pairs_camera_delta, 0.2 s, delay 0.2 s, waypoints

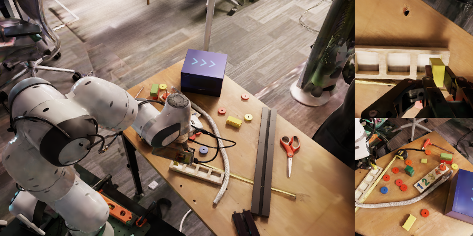R -1 159 1260, -1 63 77, -95 -26 20, 15. Camera 1135, 0 -63 -78

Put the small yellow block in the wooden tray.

position x=+6 y=+3 z=+4 rotation rx=+0.1 ry=+1.6 rz=+0.6 grip=-15
